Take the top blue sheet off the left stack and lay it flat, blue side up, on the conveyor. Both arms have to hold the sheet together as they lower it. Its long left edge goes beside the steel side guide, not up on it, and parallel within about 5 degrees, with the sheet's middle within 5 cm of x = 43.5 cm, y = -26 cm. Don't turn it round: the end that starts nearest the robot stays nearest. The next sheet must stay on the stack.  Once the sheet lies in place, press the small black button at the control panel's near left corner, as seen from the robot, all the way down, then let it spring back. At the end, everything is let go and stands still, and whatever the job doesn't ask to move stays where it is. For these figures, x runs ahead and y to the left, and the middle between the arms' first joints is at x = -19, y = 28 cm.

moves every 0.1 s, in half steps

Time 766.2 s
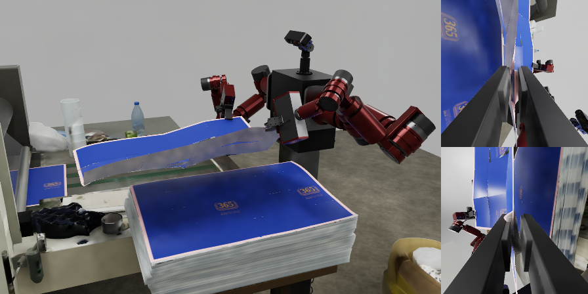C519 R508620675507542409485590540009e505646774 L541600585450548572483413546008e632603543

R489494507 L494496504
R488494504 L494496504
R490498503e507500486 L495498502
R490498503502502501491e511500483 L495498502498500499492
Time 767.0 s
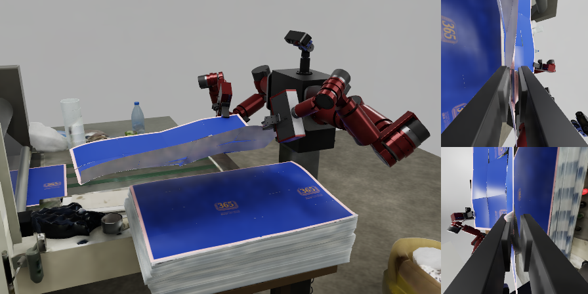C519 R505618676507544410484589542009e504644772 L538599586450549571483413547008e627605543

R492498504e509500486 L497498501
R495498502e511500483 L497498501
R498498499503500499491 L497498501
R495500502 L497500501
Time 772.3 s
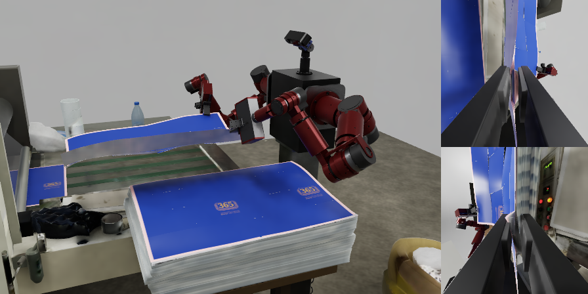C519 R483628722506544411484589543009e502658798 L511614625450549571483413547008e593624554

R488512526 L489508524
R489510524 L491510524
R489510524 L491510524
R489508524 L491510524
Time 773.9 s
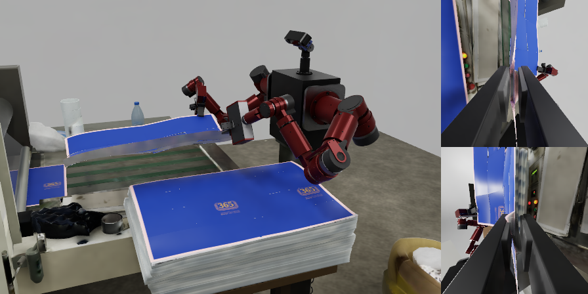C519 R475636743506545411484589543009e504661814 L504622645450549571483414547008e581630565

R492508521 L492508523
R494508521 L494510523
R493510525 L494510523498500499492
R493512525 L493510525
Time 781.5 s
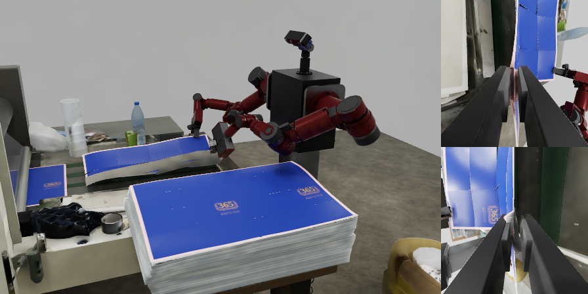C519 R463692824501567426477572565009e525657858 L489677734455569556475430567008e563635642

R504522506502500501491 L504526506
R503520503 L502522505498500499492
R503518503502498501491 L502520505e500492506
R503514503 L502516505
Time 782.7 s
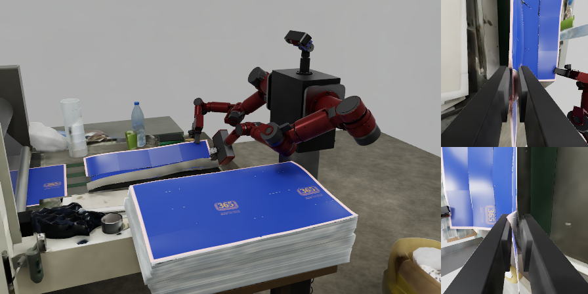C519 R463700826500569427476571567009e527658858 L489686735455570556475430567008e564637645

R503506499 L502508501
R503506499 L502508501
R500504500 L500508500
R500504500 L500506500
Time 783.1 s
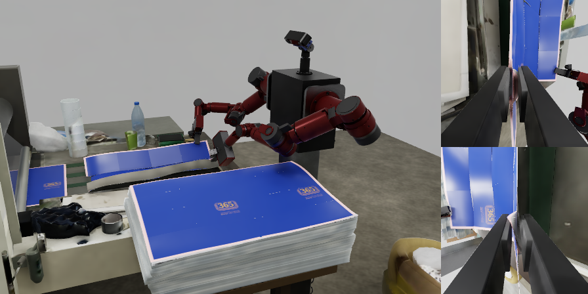C519 R463701826500569427476571567009e527658858 L489688735455570556475430567008e565637645

R501504498 L502504501
R503504499 L502506501
R503504499 L500506500
R502504501 L500506500
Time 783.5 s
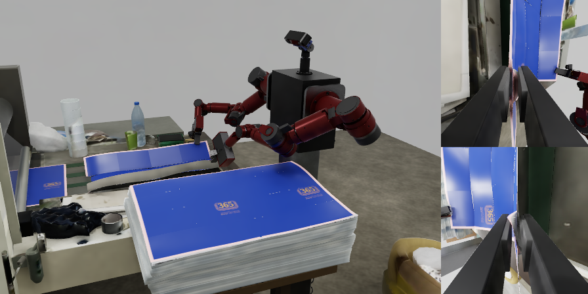C519 R463702826500569427476570567009e527658858 L490689735455570556475430567008e565637645

R502504501 L501504503
R501504498 L501504503
R501504498 L502504501
R502504501 L502506501
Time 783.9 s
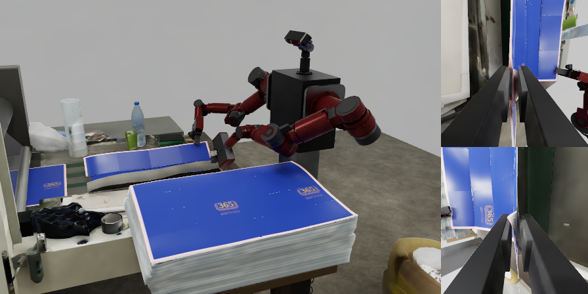C519 R463703826500569427476571567009e527658858 L490690735455570555475430567008e565637645

R502504501502500501491 L500506500
R501504498 L499504502e497492501
R503504499
hold
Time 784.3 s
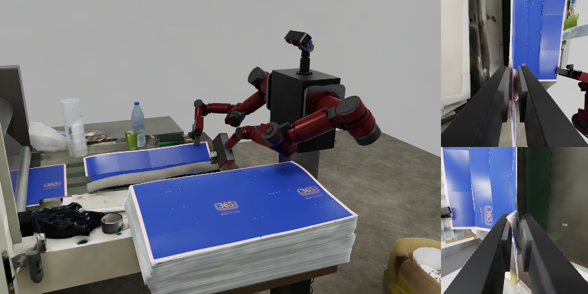C519 R463703826499569428476570567009e527658858 L490691735455570555475430567008e565637645

hold
hold
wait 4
L502500501500502500540
L502500501500502500540
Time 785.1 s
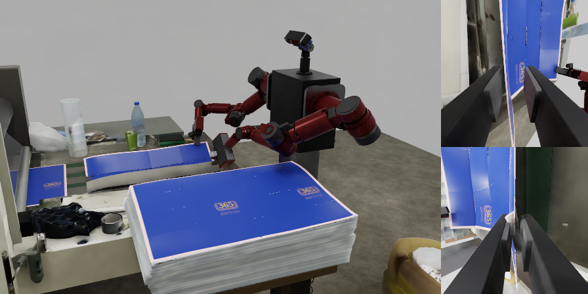C519 R463703826499569428476570567009e527658858 L490691736455570556476430567032e565637645

L498500499500500500540
L498500499500500500535
L508464477500500500519
L519428456
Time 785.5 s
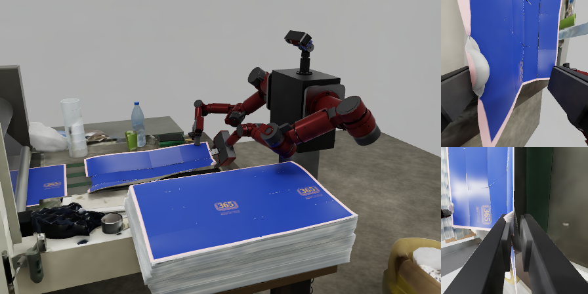C519 R464703826499569428476570567009e527659858 L491687734456570556475430567078e564637642

L513420443
L513420441
L515420442505498504500
L515420442511498506500
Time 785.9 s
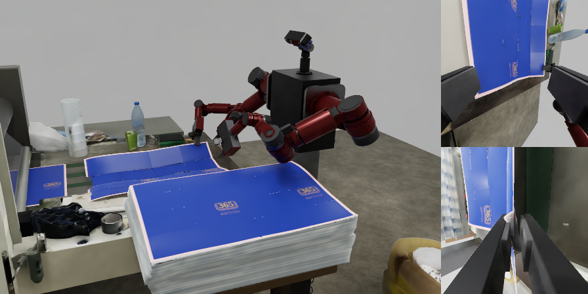C519 R464703826499569428476570567009e527659858 L496667721454568558476428565078e560636624

L517424438511498506500
L517424438510496508500e508514439
L517426438511498506500e512518445
L520430439513500505500
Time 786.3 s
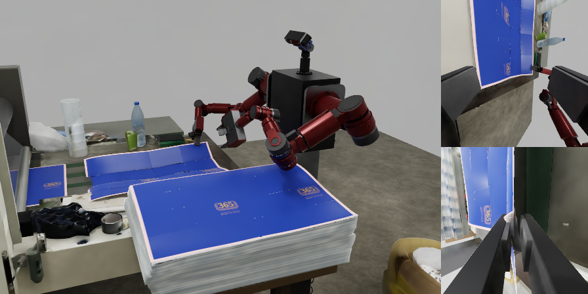C519 R464703826499569428476570567009e527659858 L500652710451561562478422559078e560638612

L516432433511498506500
L515436431509498503500
L510436427509500503500
L505436423509500503500e514496445
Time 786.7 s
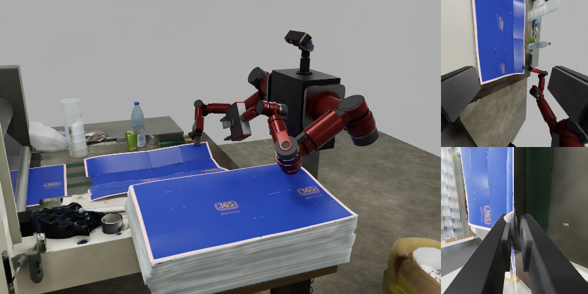C519 R464703826499569428476570567009e527659858 L504635694449553567481417552078e563635596

L502438420507498505500e517498449
L499440421509498503500
L494440417509500505500
L494442412509500505500
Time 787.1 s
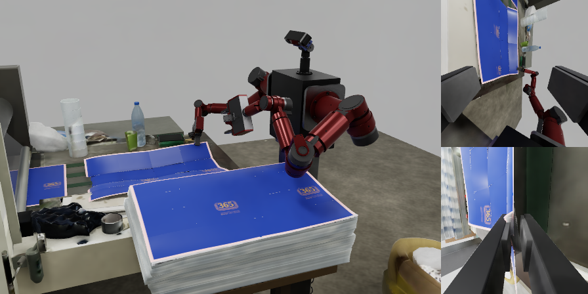C519 R464703826499569428476570567009e527659858 L505622677448547571483412545078e567633584

L493444410509498503500
L490448407508498503500
L493470444
L495494483e503504499
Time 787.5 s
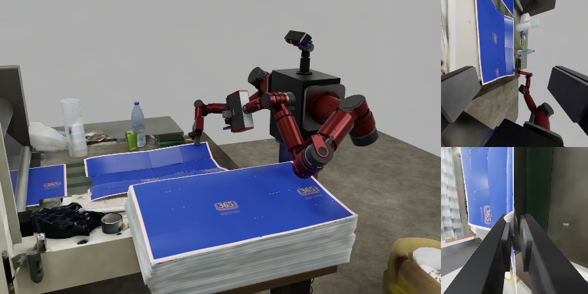C519 R464703826499569428476570567009e527659858 L503614663446543573484410541078e572629574

Le497510508
hold
hold
R490498511504498501491e487490501
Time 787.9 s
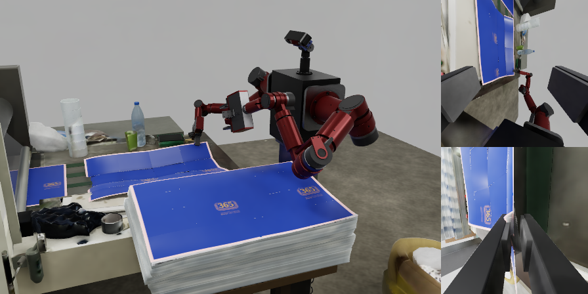C519 R464703826499569428476570567009e527659858 L503614663446543573484410541078e572630575

R464496540513496505491e464470506
R440488576524496509491e442444513
R435476606528498510491e438426518
R450468618525500507491e447420521
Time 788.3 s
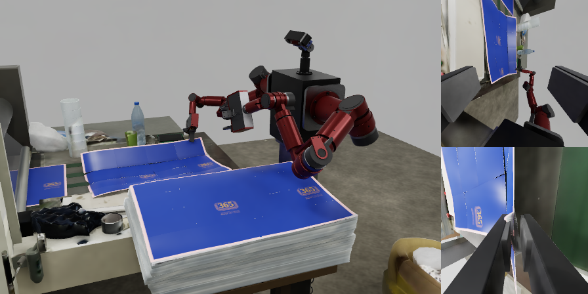C519 R453702844498581442470555578009e516647860 L503614663446543573485410542078e572630575

R468466603519502505491e463430518
R484474567511504504491e482456513
R495486524e495484507
R500496504
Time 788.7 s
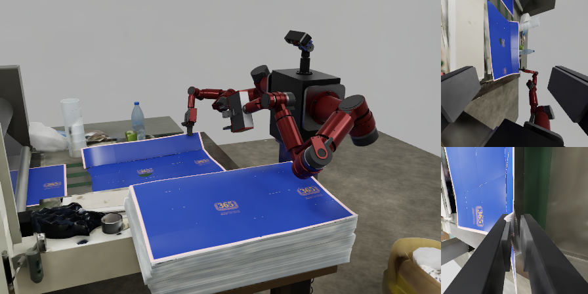C519 R450698856496585448470549582009e512638863 L503614663446543573485410542078e572630575

hold
hold
hold
R500478513504500501540
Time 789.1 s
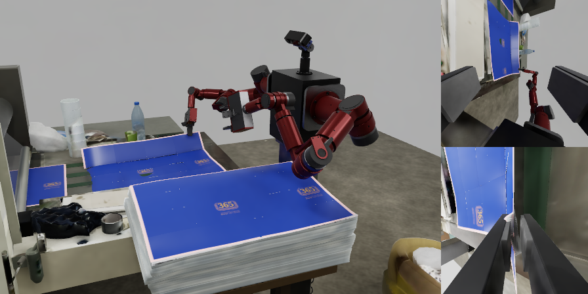C519 R450697856496586448470548582015e513638863 L503614663446543573485410542078e572630575

R501454526508500503540
R501444522508500503540
R503442514506500502535
R506442502503500503518
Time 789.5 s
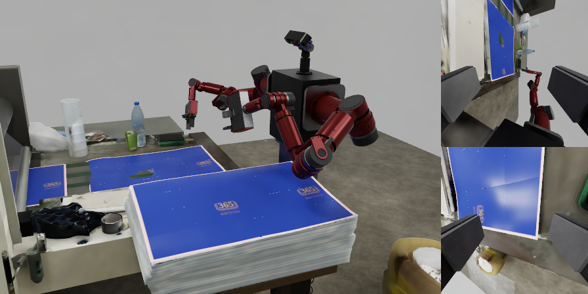C519 R451685860495588452469544584076e513635865 L503614663446543573485410542078e572630575

R507444494
R510448485500500500500
R511448476498500499500
R513452471494498498460
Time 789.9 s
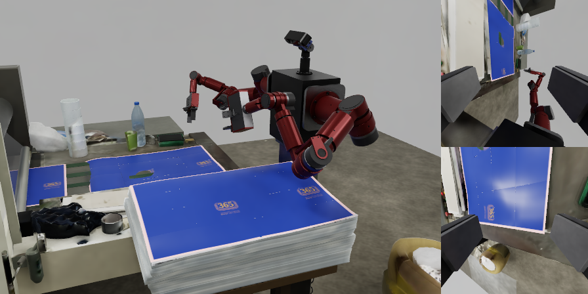C519 R454673856495587451470545584069e514635866 L503614663446543573485410542078e572630575

R512454466492500497460
R511454464492500499460
R513458460492498499460
R513460458491500497472
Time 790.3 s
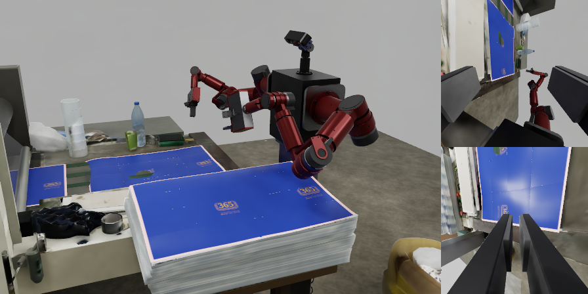C519 R457664848497584446470551581007e513635866 L503614663446543573485410542078e572630575

R514462456491500497493e500500500
R507480475e503498503
hold
hold
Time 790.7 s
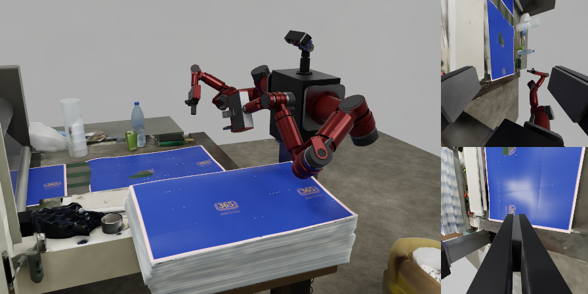C519 R458660843498582443471554579000e513636865 L503614663446543573485410542078e572630575

hold
R494504493501498503500e497502497
R479518475506492507500e492506488
R464540446511482510500e485512477
R454558417515472516500e478520466
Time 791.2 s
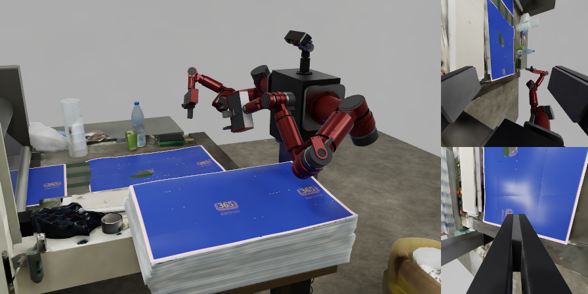C519 R452665835497585448460547579000e511638862 L503614663446543573485410542078e572630575

R453572385516464521500e474528454
R460584349514454525500e474536443
R477594314511446528500e476540433
R504596282504438529500e480546427
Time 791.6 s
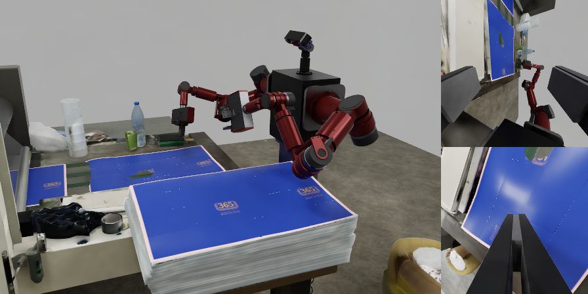C519 R444684799495589455426527561000e506645849 L503614663446543573485410542078e572630575

R542594255496432528500e487548420
R584584239488432526500e495550415
R628568236479432522500e504552414
R667546246472434519500e514550416
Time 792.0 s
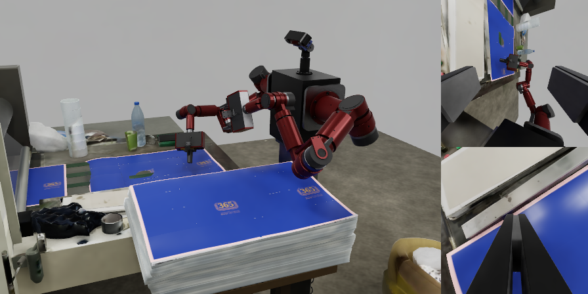C519 R464699743502582443402512514000e506656832 L503614663446543573485410542078e572630575

R692524270468440516500e521546420
R703502304466446511500e523540425
R695486342466454505500e526534435
R670478382471464502500e525526445
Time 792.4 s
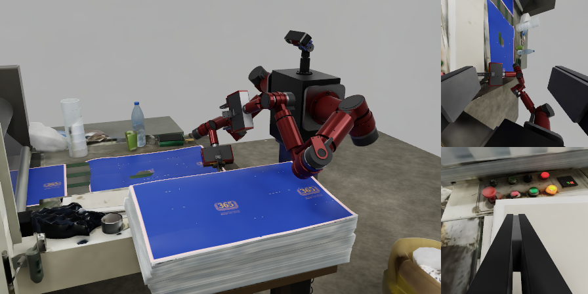C519 R504699703521566428403502475000e510664817 L503614663446543573485410542078e572630575

R632476421478474501500e519518460
R577482458487486500500e511510476
R529494485496496499500e505504491
R505500498
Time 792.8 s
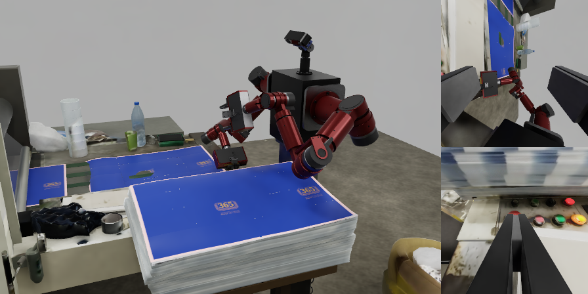C519 R519696695527560425406500466000e513666812 L503614663446543573485410542078e572630575

hold
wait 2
R503504491e503502492
R509514465496498499500e509508471
R517528436493498495500e519512447
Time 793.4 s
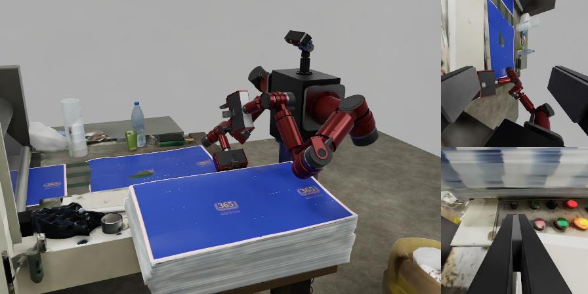C519 R519698689528559424406500465000e514667808 L503614663446543573485410542078e572630575

R527540416491498495500e530516430
R536546409491498495500e537514422
R542548411495500496500e542510422
R542544422496500499500e542504428
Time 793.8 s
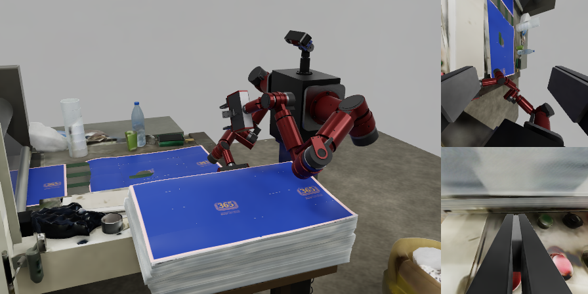C519 R526709671529554421406500465000e522669793 L503614663446543573485410542078e572630575

R537534439e535502445
R526522465e523500466
R511506487e509500488
R503500497
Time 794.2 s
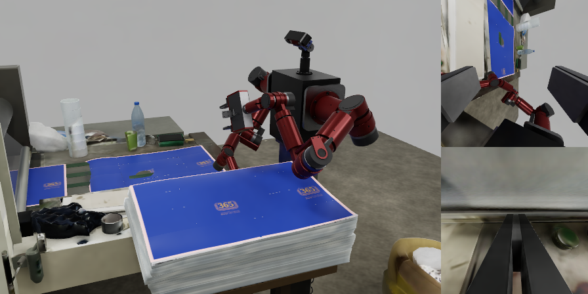C519 R530712664530553421406501465000e526669785 L503614663446543573485410542078e572630575

hold
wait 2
R500502500499502502500
hold
R502504501
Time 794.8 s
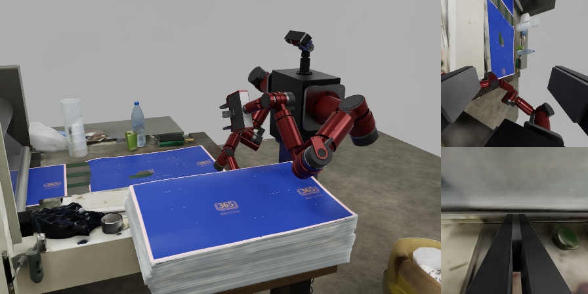C519 R530713664529553421406500466000e526669786 L503614663446543573485410542078e572630575

hold
R500502500
R500504500
hold
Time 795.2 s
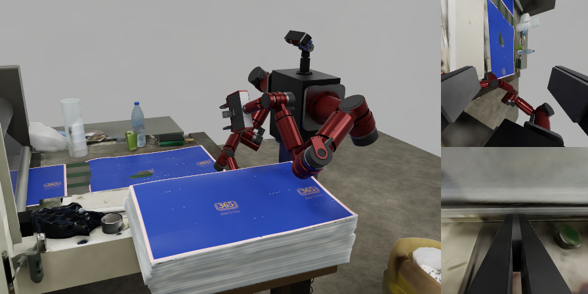C519 R530713664529553421406500466000e527670786 L503614663446543573485410542078e572630575

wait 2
R500502500
hold
R500502500
hold
R500502500
R500504500
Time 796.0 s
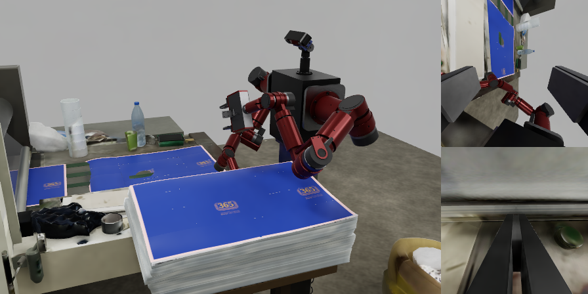C519 R530714664529553420406500466000e527670786 L503614663446543573485410542078e572630575

hold
hold
hold
R500502500
hold
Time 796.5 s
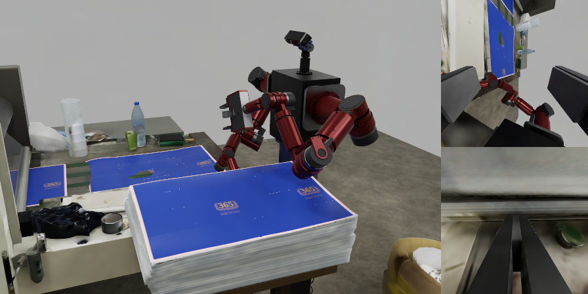C519 R530714664529553420406500466000e527670786 L503614663446543573485410542078e572630575

R500502500
R500500500
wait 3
R499498502
R499494504
R494488517
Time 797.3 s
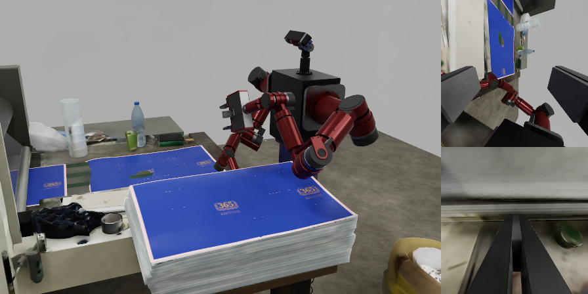C519 R530713665529553420406500466000e526670787 L503614663446543573485410542078e572630575

R488480527
R481468544
R476458559
R471448566500500500539
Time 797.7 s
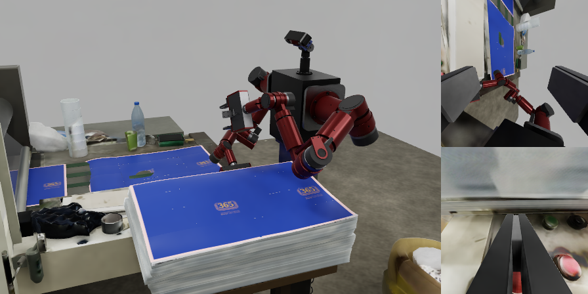C519 R527705675530553421406501465007e521670797 L503614663446543573485410542078e572630575

R471436566500500500539
R472430558499502502540
R475428550499502502540
R485458529499500502526
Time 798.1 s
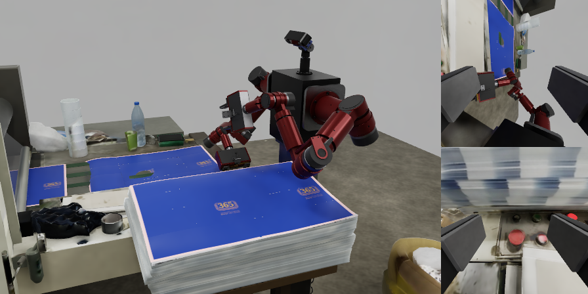C519 R522692686530553420406501466070e515667807 L503614663446543573485410542078e572630575

R493490506499500502507
hold
hold
hold
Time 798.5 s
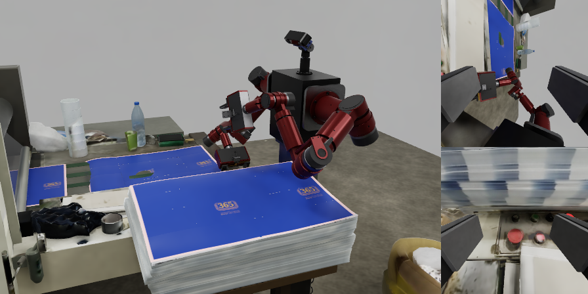C519 R522691687529553420406500466077e514667808 L503614663446543573485410542078e572630575

hold
hold
hold
hold
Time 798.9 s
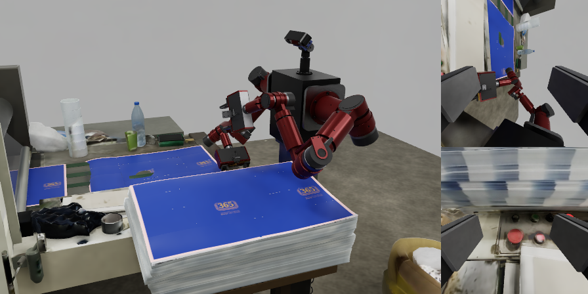C519 R522691687529553420406500466077e514667808 L503614663446543573485410542078e572630575

hold
hold
hold
hold
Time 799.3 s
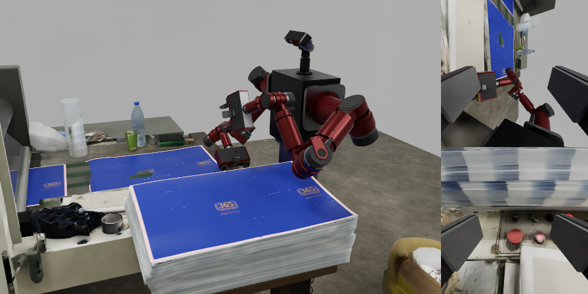C519 R522690687529553420406500466077e514667808 L503614663446543573485410542078e572630575

done
